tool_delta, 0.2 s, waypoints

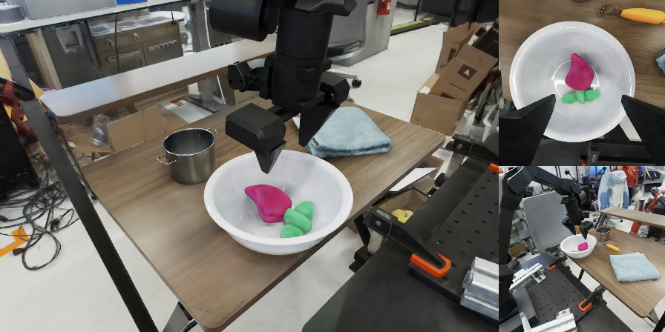R 42 258 394, -8 99 8, 67 0 74, 82. Camera 380, -2 58 81, 100 3 0

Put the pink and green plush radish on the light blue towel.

R505486518500496500499
